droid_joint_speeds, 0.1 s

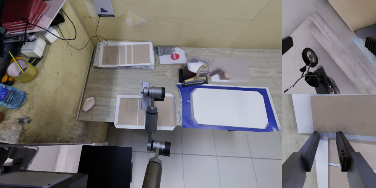R joints 140 -78 -93 -72 13 109 89, 511 -365 18, 23 0 -97, -97 -1 -23, 22. L joints -155 -48 102 -130 -90 143 -24, 339 477 339, 31 0 -95, -63 -74 -21, 92. Camera 216 -367 886, 35 4 -94, 4 -100 -2

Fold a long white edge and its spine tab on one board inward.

[0.39, -0.06, -0.06, 0.69, -0.08, 0.15, -0.07, 0.75, 0.00, 0.00, 0.00, 0.00, 0.00, 0.00, 0.00, 0.00]
